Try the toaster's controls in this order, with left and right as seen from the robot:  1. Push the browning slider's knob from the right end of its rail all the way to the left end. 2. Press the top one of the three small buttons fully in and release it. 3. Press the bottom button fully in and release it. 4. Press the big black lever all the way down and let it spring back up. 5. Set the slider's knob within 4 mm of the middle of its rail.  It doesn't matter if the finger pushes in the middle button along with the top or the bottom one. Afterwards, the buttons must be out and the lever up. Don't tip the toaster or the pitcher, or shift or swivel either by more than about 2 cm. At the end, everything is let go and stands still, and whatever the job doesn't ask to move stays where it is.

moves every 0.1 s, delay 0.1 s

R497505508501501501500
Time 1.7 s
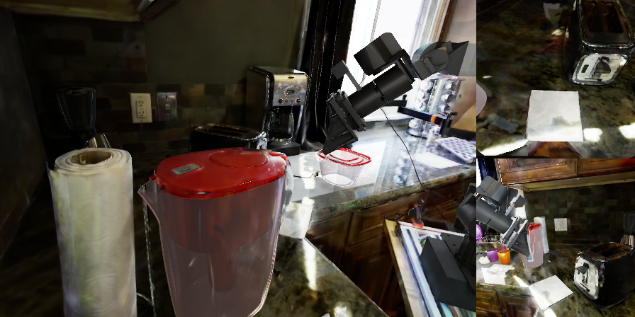C521 R554552396432567529536497593072

R493509517501502503500
R492520529502503504489
R493535535501503501489
R494553543500503500485
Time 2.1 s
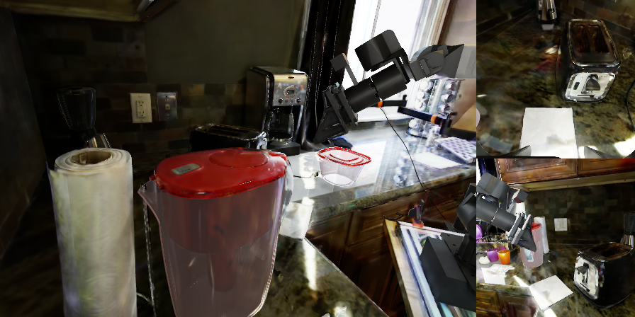C521 R550549405425556536541496591057

R492562549500503500493
R496568552499503500484
R498570550499502501494
R500571547499502502483
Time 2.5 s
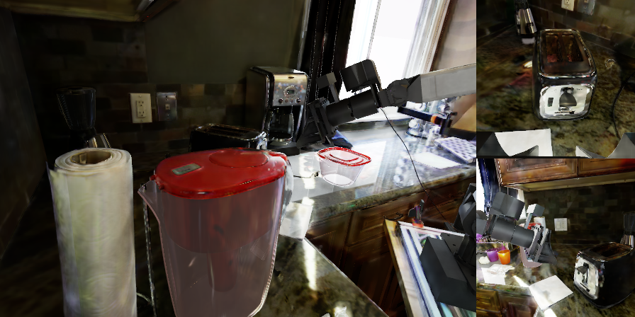C521 R544561426423544546549495587035

R501574544498502502493
R501573533497501500492
R502570525496500499500
R499561512496500499500
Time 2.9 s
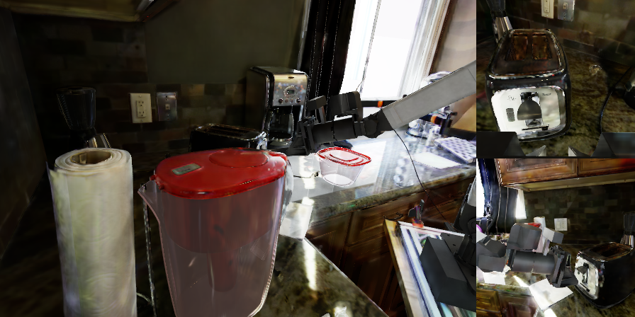C521 R542574442421535551553496584027

R497554505496500499500
R496547496494500497500
R496543491493500496500
R497536490494500496500
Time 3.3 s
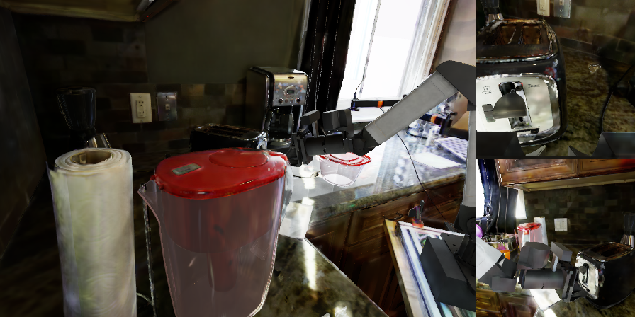C521 R539584446421532552554496584027

R496531489495500497500
R500528490495500496500
R503526493494501496500
R505524494495501496500
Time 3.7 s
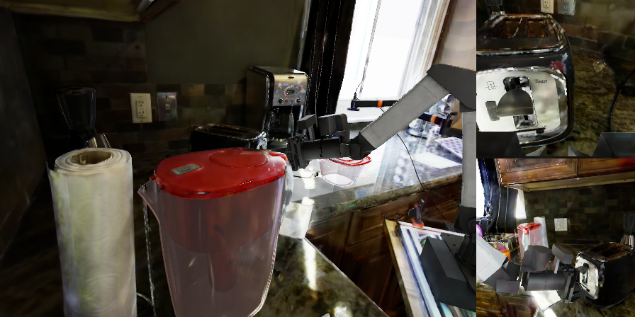C521 R536585445420531551553496585027

R505524494495501496500
R505524494495501496500
R505525494495501496500
R505522494495501496500
R504515495497501497500
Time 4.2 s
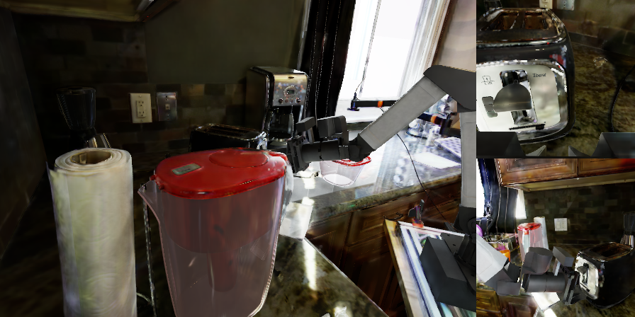C521 R537589444421534551553498585027

R502507497
R501503498
R501503499
R501502499
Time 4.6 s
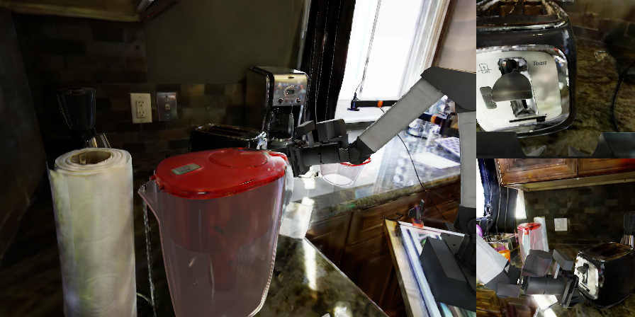C521 R537591444422536551554498584027

hold
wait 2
R491501500500498500500
R481501501500497501500
R474500502501496502500
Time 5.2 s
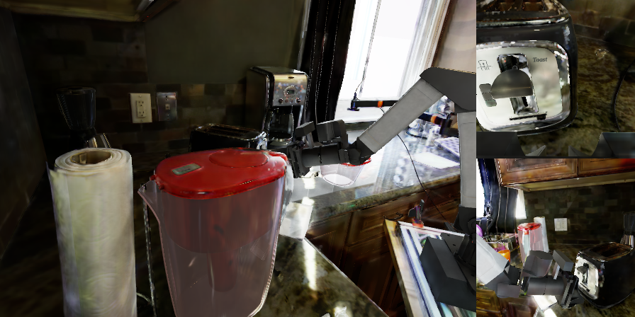C521 R537593443422537550554498584027

R470491505502496503500
R475485507503497504500
R480483508504498504500
R484486507503499504500
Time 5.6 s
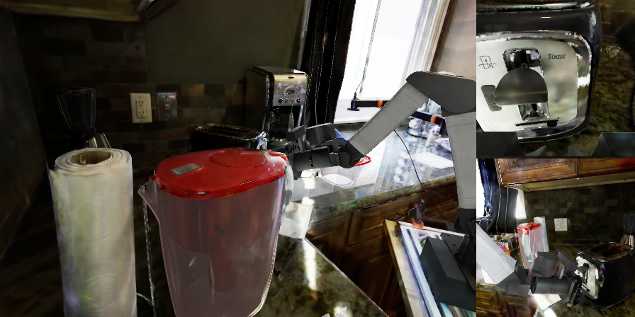C521 R531595442420538547551498586027

R484488506503499503500
R484487506503498504500
R485485507503498504500
R487485507503499504500
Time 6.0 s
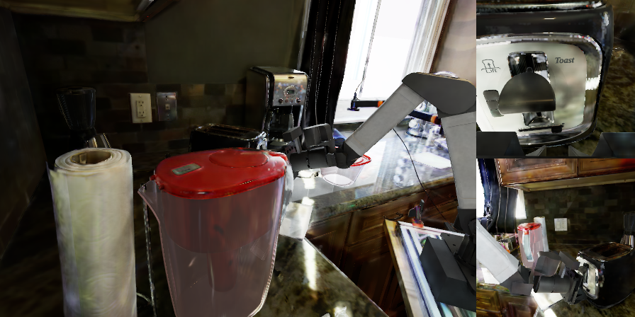C521 R529596442420538546550498587027

R488484507503499504500
R489484506503499504482
R490485506503499504482
R490485506503499503493
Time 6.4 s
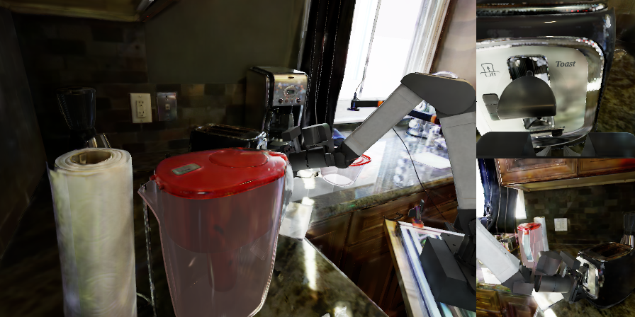C521 R528596443420537546549498587008

R490485506503499503507
R488485502502497504500
R489489496500494504500
R488493489499490504500
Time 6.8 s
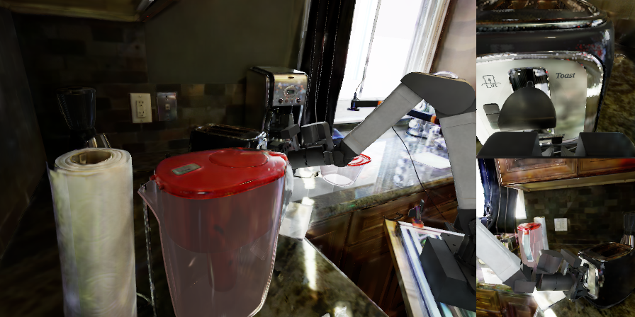C521 R526594443419536546549498587009

R486494484498487504500
R486495480497485504500
R485495477496483505500
R484494473496481505500
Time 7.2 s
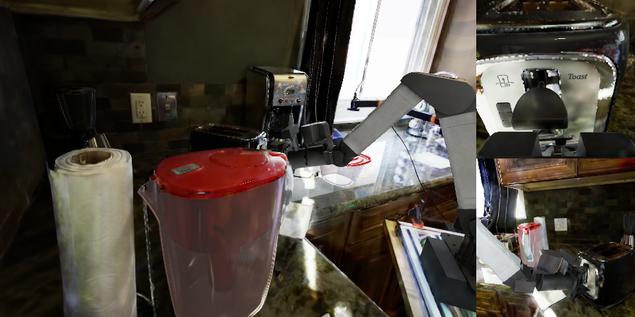C521 R525594441415535540543501590009

R483493470496480505500
R485493472496481505500
R486492474497483505500
R488492480498487504500
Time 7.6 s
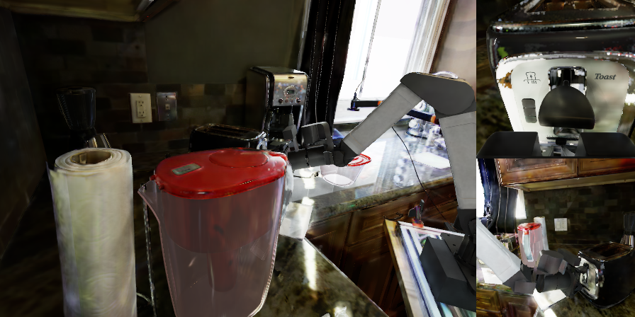C521 R523593434410534526529506595009

R490493486499490504500
R491493489499492503500
R492493491500493503500
R497493489500494503500
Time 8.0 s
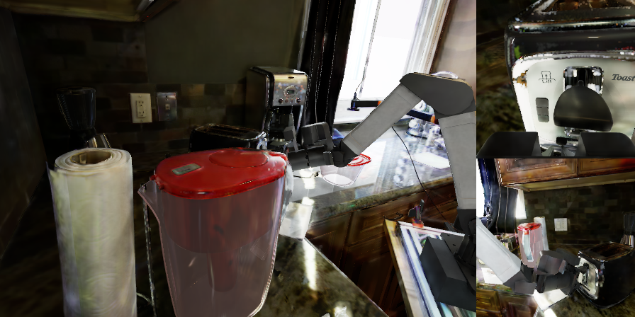C521 R522593433408534522526508596009

R502493486500494503500
R510491481502498501500
R517489477505501500500
R521482482513513495508
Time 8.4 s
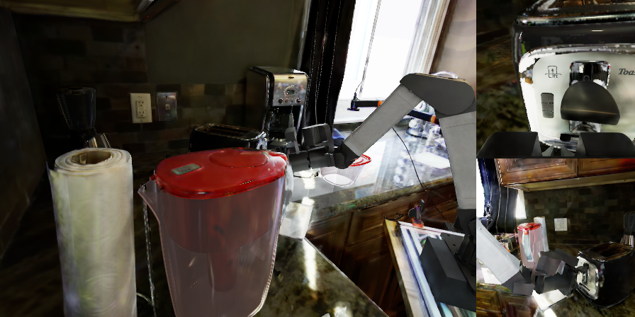C521 R523594429408534520524508597009

R522473495523525492508
R523473510526529492525
R528481521524530491519
R529493525516524492509
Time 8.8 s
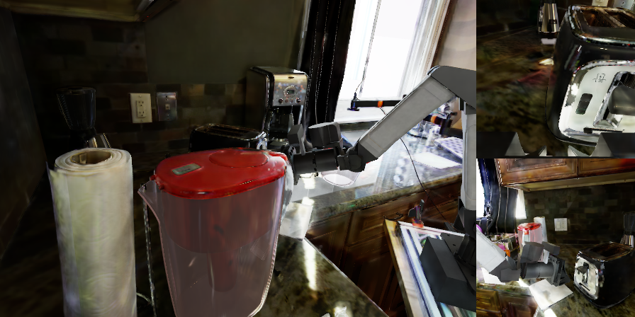C521 R524589421413534536536491593032

R526495522511518494500
R519493515507511497500
R515492509505507499500
R512493505504504499500
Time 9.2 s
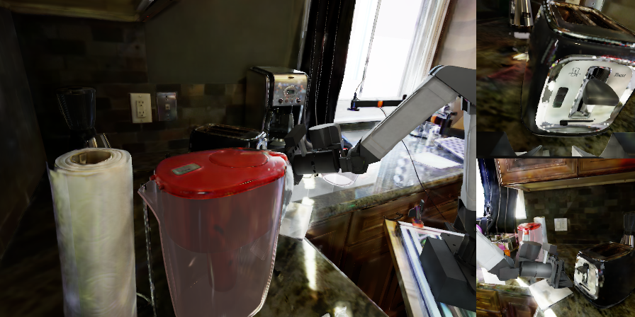C521 R528589427422534552548480585036

R511493503503503499500
R508492503503502500500
R505494502
R503499501
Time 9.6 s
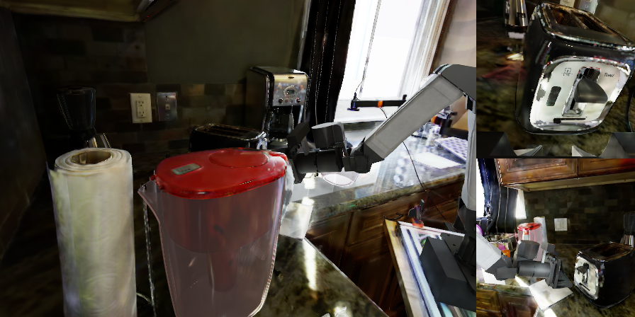C521 R531587428423533555551478583036

R502501501
hold
hold
hold
R498486500501500503463
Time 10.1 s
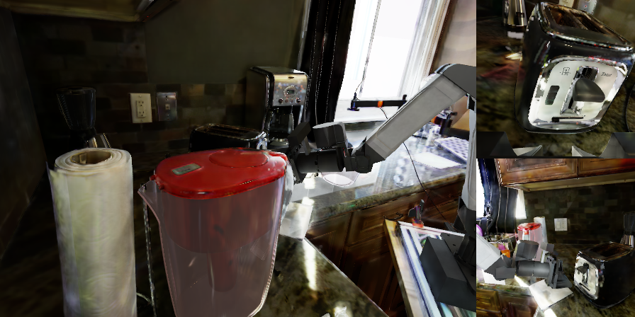C521 R531587428424533556551477583036

R497473501502500506463
R494461503504500509479
R492456504505500510500
R488468505503500508500
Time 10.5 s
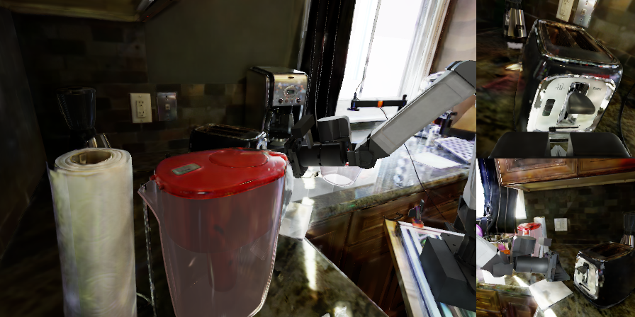C521 R531579428422526557552477582000

R484476506502499506500
R480485507501499504500
R477494508
R478504507
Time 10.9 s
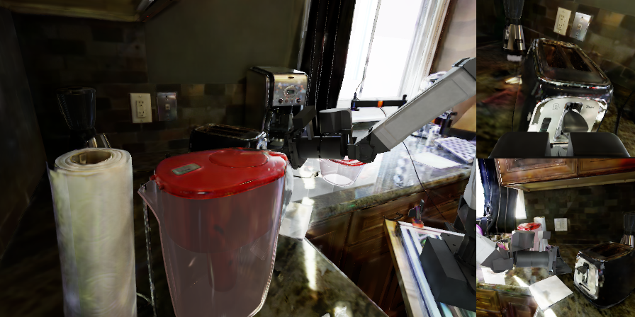C521 R528572430421520557553478582000

R480514505498499498500
R484513503498499498500
R487507502
R489504501
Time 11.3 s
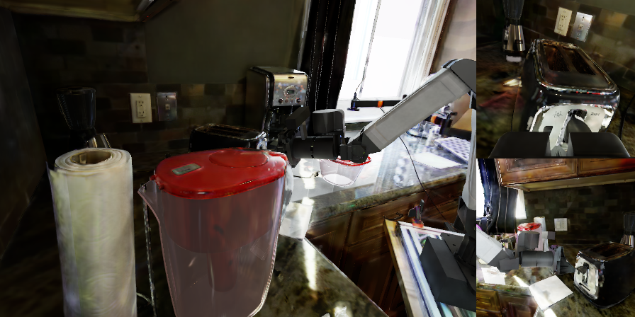C521 R525575431421521557553478582000

R490504501
R490504501
R490504501
R493505500
R496505500
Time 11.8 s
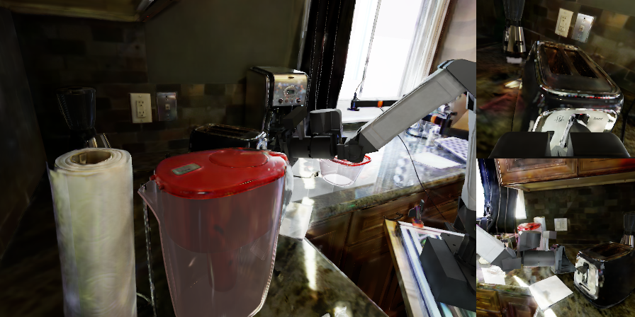C521 R523575431421521557553478582000

R498503500
hold
hold
R494500500
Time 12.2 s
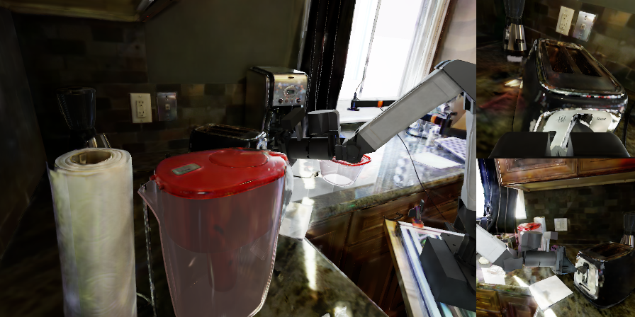C521 R523576431421522557552478582000

R489501501500499500500
R486501502
R487501502500499501500
R486501496500498501500
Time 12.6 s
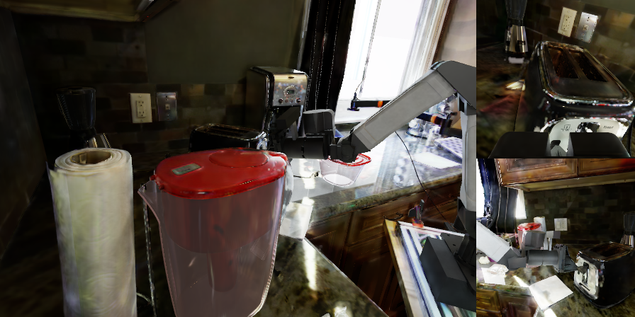C521 R519576432420522556552478583000

R484501489500496501500
R485501489500496501500
R487501490500495501500
R490501491499495501500
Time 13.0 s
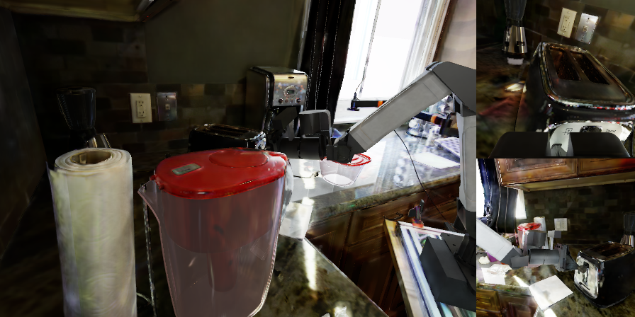C521 R517576431421521557553477582000

R490501492499495501500
R490501491499495501500
R490501491499495501500
R490501491499495501500
R490501491499495501500
R490501491499495501500
R490501491499495501500
R490501491499495501500
R490501491499495501500
R490501491499495501500
R509501490499496500500
R527501488498498499500
R536498487499498499500
R538487492500500502500
